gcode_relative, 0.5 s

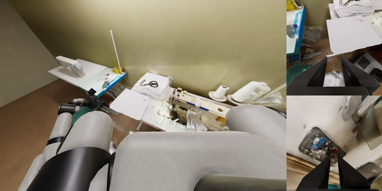R 204 -633 33, 16 2 -99, 94 31 16, 19. L 475 433 148, 58 -44 -68, -61 -79 -1, 39. Base. Camera 63 61 669, 68 2 -74, 0 -100 -2

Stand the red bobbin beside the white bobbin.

T1 G91 G1 X0.4 Y1.0 Z-3.9 A0.2 B-0.2 C0.0 S19.9
T2 G91 G1 X0.0 Y0.0 Z0.0 A0.0 B0.0 C0.0 S39.6
